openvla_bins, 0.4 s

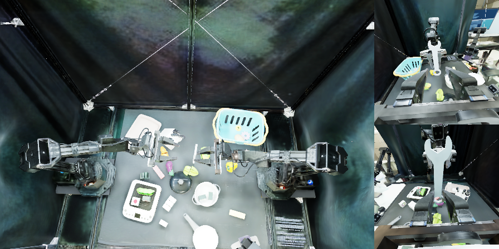R 39 144 1034, -100 2 7, 1 -90 43, 20. L -46 115 991, 99 14 1, -13 91 -40, 46. Camera 1248, 1 -41 -91

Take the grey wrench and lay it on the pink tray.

128 129 128 129 127 128 0 128 128 128 128 128 128 190
